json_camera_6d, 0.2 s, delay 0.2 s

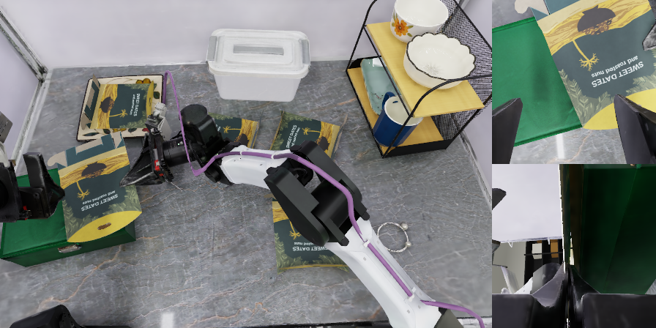R -246 33 680, -97 25 -5, 8 48 88, 2. L -360 46 556, 1 -31 95, 100 0 -1, 80. Camera 707, -1 -49 -87
{"right": {"position": [-0.246, 0.033, 0.680], "rotation": [-0.246, -0.842, 0.480, 0.081, 0.476, 0.876], "gripper": 0.002}, "left": {"position": [-0.360, 0.046, 0.556], "rotation": [-0.002, -0.951, -0.310, 1.000, 0.001, -0.007], "gripper": 0.080}}

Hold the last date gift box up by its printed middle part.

{"right": {"position": [-0.216, 0.021, 0.652], "rotation": [-0.214, -0.844, 0.492, 0.077, 0.488, 0.870], "gripper": 0.000}, "left": {"position": [-0.325, 0.007, 0.573], "rotation": [-0.168, -0.916, -0.364, 0.966, -0.079, -0.246], "gripper": 0.066}}
